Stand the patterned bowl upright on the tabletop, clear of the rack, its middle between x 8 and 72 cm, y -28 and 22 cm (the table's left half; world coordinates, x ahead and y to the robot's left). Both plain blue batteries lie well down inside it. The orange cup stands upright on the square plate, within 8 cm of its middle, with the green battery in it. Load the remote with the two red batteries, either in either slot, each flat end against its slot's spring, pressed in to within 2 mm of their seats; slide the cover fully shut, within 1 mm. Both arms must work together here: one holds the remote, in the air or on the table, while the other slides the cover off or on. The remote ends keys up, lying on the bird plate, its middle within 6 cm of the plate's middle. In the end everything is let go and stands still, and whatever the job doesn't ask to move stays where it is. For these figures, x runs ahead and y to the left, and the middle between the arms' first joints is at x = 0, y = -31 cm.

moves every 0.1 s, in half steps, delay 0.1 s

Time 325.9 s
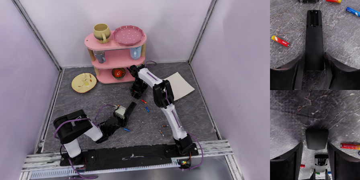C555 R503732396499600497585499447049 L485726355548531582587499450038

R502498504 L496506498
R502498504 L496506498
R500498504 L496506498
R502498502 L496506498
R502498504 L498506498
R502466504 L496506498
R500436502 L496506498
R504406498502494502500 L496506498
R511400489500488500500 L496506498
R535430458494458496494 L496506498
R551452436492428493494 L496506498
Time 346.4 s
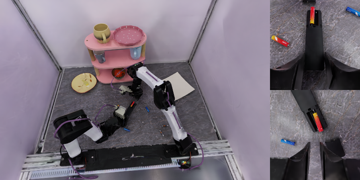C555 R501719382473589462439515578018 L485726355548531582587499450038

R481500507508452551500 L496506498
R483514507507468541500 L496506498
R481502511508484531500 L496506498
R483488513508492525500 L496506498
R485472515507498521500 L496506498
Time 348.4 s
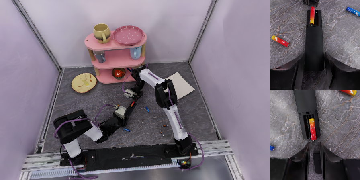C555 R499726383462582458422496563018 L485726355548531582587499450038

L496506498
L496506498
L496506498
L496506498
L496506498
L496506498
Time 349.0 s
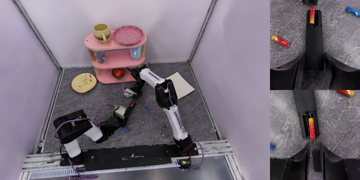C555 R499725383462582458422496563018 L485726355548531582587499450038

L496506498
R502504500 L496506498
L498506498
L498506498
L496506498
L496506498
L496506498
R500506500500500500488 L496506498
R500508496500500500488 L496506498
R495508490500500500492 L496506498
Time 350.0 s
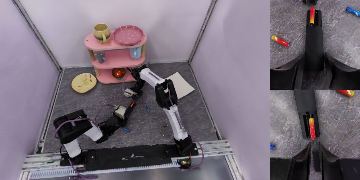C555 R499725383462582458422496563004 L485726355548531582587499450038

R489508481 L496506498
R488508475 L496506498
R480502472 L496506498
R474498470 L498506498
R470498470 L496506498
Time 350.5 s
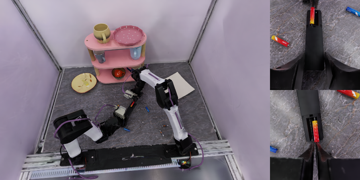C555 R499726380462582458423497563003 L485726355548531582587499450038

R472502466 L496506498
R471506462 L496506498
R474510466 L496506498
R478512470 L498506498
R485518483 L496506498
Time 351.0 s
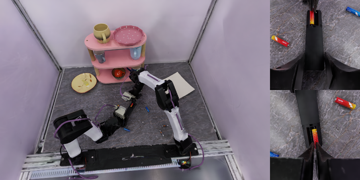C555 R496725376463583459422496562003 L485726355548531582587499450038

R493522491 L496506498
R498526496 L496506498
R500528498 L496506498
R502530502 L496506498
R504532504 L496506498
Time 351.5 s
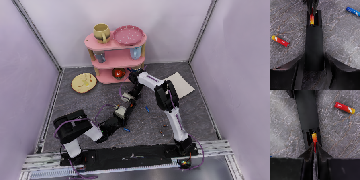C555 R495726375461582459423495563003 L485726355548531582587499450038

R504530504 L496506498
R504530504 L498506498
R511510513 L496506498
R519492521 L496506498
R526472530 L496506498
R530456534 L496506498
R529474520496498496500 L496506498
R526502502493498491500 L496506498
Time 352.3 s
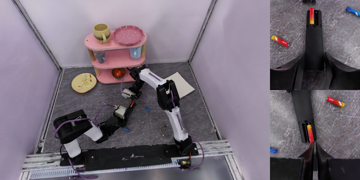C555 R496717381458583463424489564003 L485726355548531582587499450038

R521524487489496489500 L496506498
R515528491491496491500 L498506498
R511528493493496491500 L496506498
R510528497494496494500 L496506498
R508522499496498494500 L496506498
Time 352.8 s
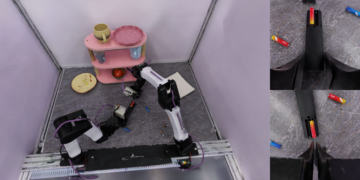C555 R498718380460582459423494564003 L485726355548531582587499450038

R506512502 L496506498
R504502502 L498506498
R502498502 L496506498
L496506498
L496506498
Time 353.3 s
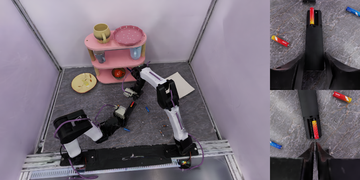C555 R499720380462583458423496563003 L485726355548531582587499450038

L496506498
R501504510500500500506 L496506498
R501510516500500500506 L496506498
R501516520500500500505 L496506498
R501518510 L496506498
R506520504498500500510 L496506498
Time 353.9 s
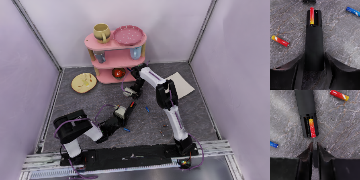C555 R498721382462583459422495563007 L485726355548531582587499450038

R506518502498500500510 L496506498
R504520502498500500507 L498506498
R504526502 L496506498
R502528500 L496506498
R502524500 L496506498
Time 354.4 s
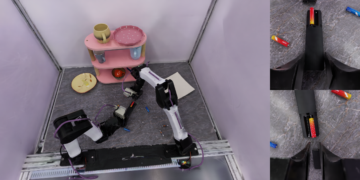C555 R499722382462583458422496562017 L485726355548531582587499450038

R502520500 L496506498
R502520500 L496506498
R502520500 L496506498
R502520500 L496506498
R502518498 L496506498
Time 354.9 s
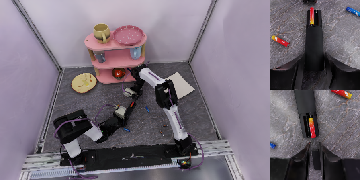C555 R499723382462583458422496562017 L485726355548531582587499450038

R502512500 L496506498
R502506500 L496506498
L496506498
L496506498
L498506498
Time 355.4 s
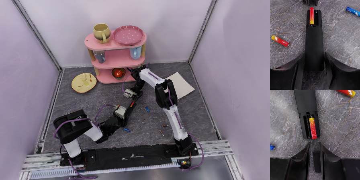C555 R499726382462583458422496563017 L485726355548531582587499450038

L498506498
L496506498
L496506498
L496506498
L496506498
R498496500 L496506498
L496506498
L496506498
L496506498
L496506498
L498506498
L498506498
L496506498
L496506498
R498500498500500500489 L496506498
R498504496500500502489 L496506498
R493504489500500502493 L496506498
R489504481 L496506498
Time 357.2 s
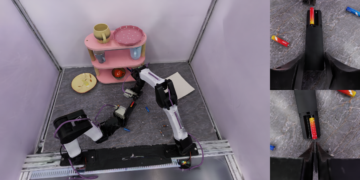C555 R499726382463583458422497563003 L485726355548531582587499450038

R484504475 L496506498
R478498472 L496506498
R470488472506502504500 L496506498
R464482465506502504500 L496506498
R461482459 L498506498
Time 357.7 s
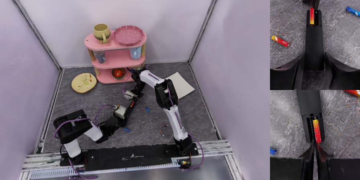C555 R500729380463583459423498564003 L485726355548531582587499450038

R457484451 L496506498
R459486453498498506500 L498506498
R459486453495496508500 L496506498
R465496459493496508500 L498506498
R469504464493494508500 L498506498
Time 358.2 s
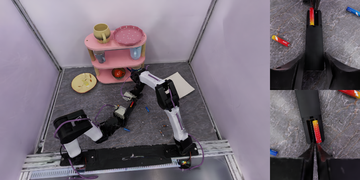C555 R499728379464585462424497565003 L485726355547531582587499450038

R470508466493494508500 L498506498
R472510468493494508500 L498506500
R472512470493494508500 L496506500
R474512470493494508500 L498506500
R474512470493494508500 L498506498
R474512470493494508500 L500506498
R481492479493494508500 L498506498
R489474489493494508500 L498506498
R496454498493494508500 L498506498
R502438504493496508500 L498506498
R504456500492498505500 L498506498
R505478492490500503500 L498506498
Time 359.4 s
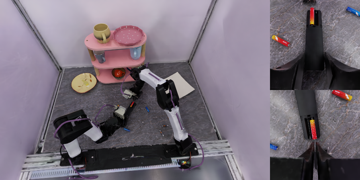C555 R498720381462585462422493563003 L485726355547531582587499451038

R505498488490500501500 L498506498
R501506488492500501500 L498506498
R497504492494500504500 L498506498
R494504494496500504500 L498506498
R496504496 L498506500
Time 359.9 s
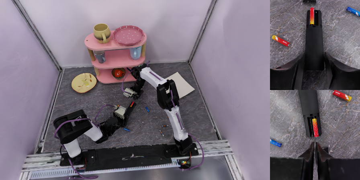C555 R499719380463584460422495563003 L485726355547531582587499451038

R498504498 L498506500
R500504498 L498506500
L498506498
L498506498
L498506498
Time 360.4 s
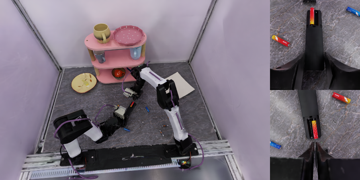C555 R499719380462583459422495563003 L485726355547531582587499451038

R504508506498500498506 L498506498
R503514512498500498506 L498506498
R503518518500500500505 L498506498
R501510518 L498506498
R499504514504500502510 L498506498
R495504514506500502510 L498506498
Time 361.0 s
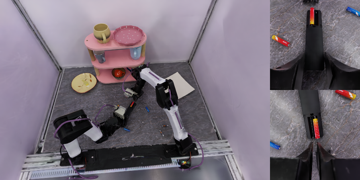C555 R500723381463582456423498563010 L485726355547531582587499451038

R493508512506498502508 L498506500
R493514512 L498506500
R493516512 L498506500
R493514512 L498506498
R493510510 L498506498
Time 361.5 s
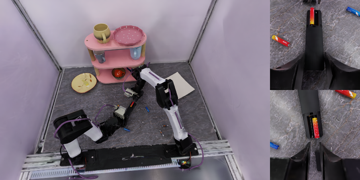C555 R500724381462582457422497563017 L485726355547531582587499451038

R495510508 L498506498
R496508506 L498506498
R496508506 L498506498
R496508504 L498506498
R498506502 L498506498
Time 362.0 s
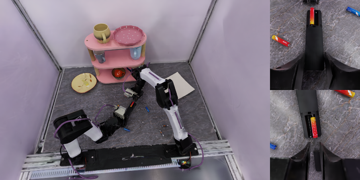C555 R499725382462582458422496563017 L485726355547531582587499451038

L498506498
L498506498
L498506500
L498506500
L498506500
R500500496500500498489 L498506498
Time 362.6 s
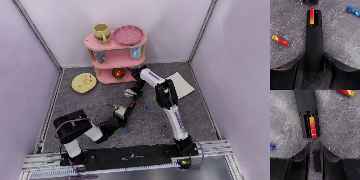C555 R499725382461582458422495563017 L485726355547531582587499451038

R496500494500500498489 L498506498
R493500487500502498492 L498506498
R487498485 L498506498
R483494479 L498506498
R476484478 L498506498
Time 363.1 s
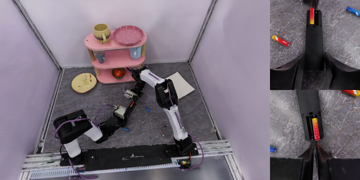C555 R500729380463582456423499563003 L485726355547531582587499451038

R472476478506500502500 L498506498
R468472470 L498506498
R467468461 L498506498
R463468455 L498506500
R460468449 L498506500
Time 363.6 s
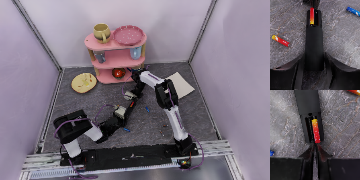C555 R500730381463584461424496565003 L485726355547531582587499451038

R454468443496496504500 L498506500
R456468443494496506500 L498506498
R456468443491496507500 L498506498
R460476447489494509500 L498506498
R463482451487494509500 L498506498
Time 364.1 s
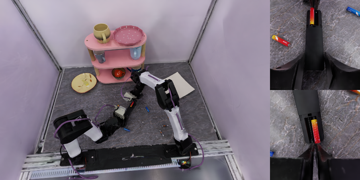C555 R499730381464586464424495565003 L485726355547531583587499451038

R465488453487494509500 L500506498
R467494456487494507500 L498506498
R469494458487494509500 L498506498
R471496460487494507500 L498506500
R471496458487494507500 L498506498
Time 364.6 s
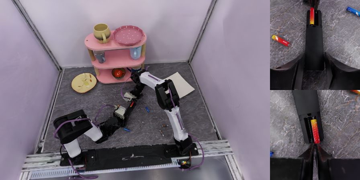C555 R499730381464586465424495565003 L485726355547531583587499451038

R471494458487494507500 L498506498
R478474466487494507500 L500506498
R486454477487494507500 L500506498
R493434485485494507500 L500506498
R501418492485496507500 L500506498
R502436494490498505500 L498506500
R507458488492498503500 L498506500
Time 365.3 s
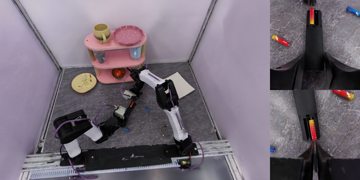C555 R498722381462584462422494563003 L485726355547531583587499451038

R507478486492500501500 L498506500
R503482492 L500506498
R498482494 L500506498
R498482496 L500506498
R498482498 L500506498
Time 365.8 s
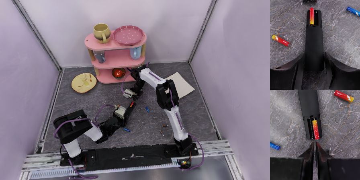C555 R499721379463583458422497563003 L485726355547531583587499451038

R498486502 L500506498
R498490504 L498506498
R498494502 L498506498
R498496502 L498506500
L498506498
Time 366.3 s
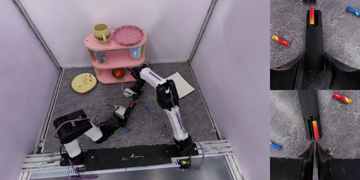C555 R499720380462582458423496563003 L485726355547531583587499451038

L498506498
R499506510502498500506 L500506498
R501512516502500500506 L500506498
R501518520500500500505 L500506498
R505524514 L498506498
R506528506496500496510 L498506500
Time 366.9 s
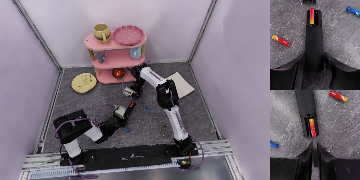C555 R498720382461583460423494563008 L485726355547531583587499451038

R504528500496498496510 L498506500
R502526498498498498507 L500506498
R502530498 L500506498
R504530498 L500506498
R502530498 L498506498
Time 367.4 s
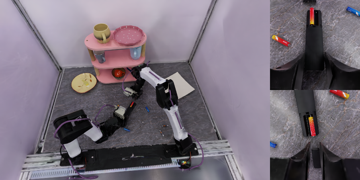C555 R498721383461582459422494563017 L485726355547531583587499451038

R504530496 L498506498
R502528496 L498506498
R504528496 L498506498
R502526498 L500506498
R502526498 L498506498
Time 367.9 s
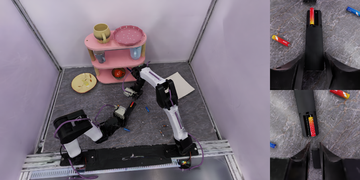C555 R498722383461582459422494563017 L485726355547531583587499451038

R502524498 L498506500
R502518498 L498506500
R502510500 L498506498
L500506498
L500506498
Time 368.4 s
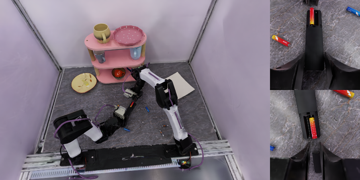C555 R499725382461582458422496563017 L485726355547531583587499451038

L500506498
L500506498
R500504498500500498489 L498506498
R498508496500500498489 L498506500
R495508490500500498492 L498506500
R493508483 L500506498
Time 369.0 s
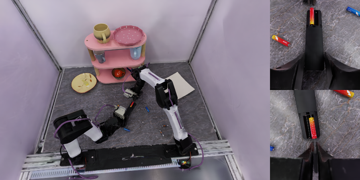C555 R499726382461582458422496563004 L485726355547531583587499451038

R487502479 L500506498
R482494477 L500506498
R474484476 L498506500
R470476468 L498506498
R467474459 L500506498
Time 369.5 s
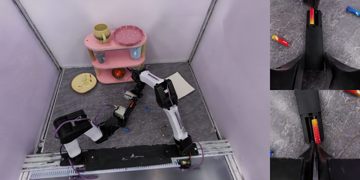C555 R499730381462583459423497564003 L485726355547531582587499451038

R461474453 L500506498
R458474445 L498506498
R454474439496498504500 L498506500
R454474439492496505500 L498506498
R456472439489496507500 L500506498
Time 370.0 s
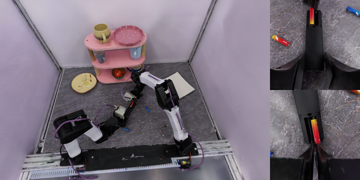C555 R499730381464586465424495565003 L485726355547531583587499451038

R460478443485496507500 L500506498
R466482449485496507500 L500506498
R467486454485494507500 L498506500
R471488456485494507500 L498506500
R471490458485494509500 L500506500
R473492460485494507500 L500506498
R473492460485496507500 L500506498
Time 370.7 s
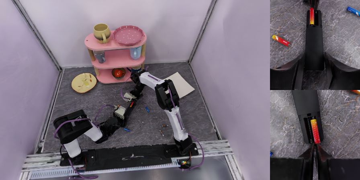C555 R499730381464586465424494565003 L484726355547531583587499451038

R473492460485496507500 L500506498
R480472468485496507500 L500506498
R488452477485496507500 L500506498
R495434486485496507500 L500506498
R502420494485498507500 L500506498
R506436494488498505500 L500506498
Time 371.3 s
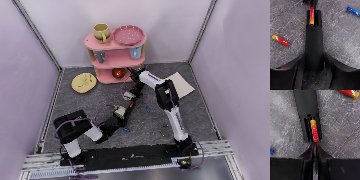C555 R498725381463585462422494563003 L484726355547531583587499451038

R507458490490500503500 L500506498
R507480486490500501500 L500506498
R501486486492500501500 L500506498
R497488490494500502500 L500506500
R497486492 L498506500
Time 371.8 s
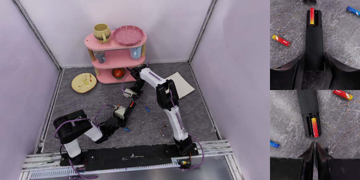C555 R499721381463584460422496563003 L484726355547531583587499451038

R496486496 L500506500
R496488498 L500506498
R496492500 L500506498
L500506498
L500506498
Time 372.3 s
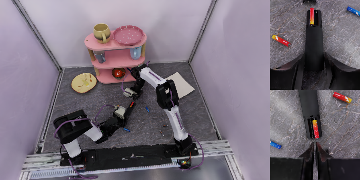C555 R499719380462583458422496563003 L484726355547531583587499451038

L500506498
L500506498
L500506498
R501514508 L500506498
R499524516 L500506500
R499532516 L498506500
R499532514 L500506500
R499528510 L500506498
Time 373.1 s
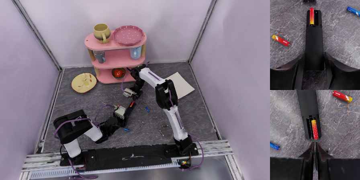C555 R499723380463582457422498563003 L484726355547531583587499451038

R497526510 L500506498
R499524508 L500506498
R502522504 L500506498
R500518498 L500506498
R499518492 L500506498
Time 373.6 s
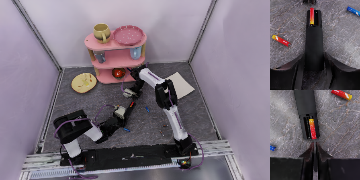C555 R498724382462583458422496563003 L484726355547531583587499451038

R495518486 L500506500
R493512485 L500506500
R491506485 L500506500
R487500485 L500506498
R483494481 L500506498
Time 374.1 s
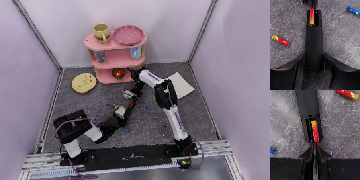C555 R499728380462582457423498563003 L484726355547531583587499451038

R482488477 L500506498
R482486477 L500506498
R482484477 L500506498
R482484477 L500506500
R482484477 L498506500
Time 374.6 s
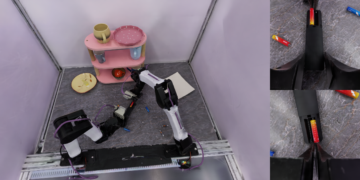C555 R498728381462583458424497565003 L484726355547531583587499451038

R482484477 L498506500
R484484477 L500506498
R485488481 L500506498
R487496483 L500506498
R491502483494498502500 L500506498
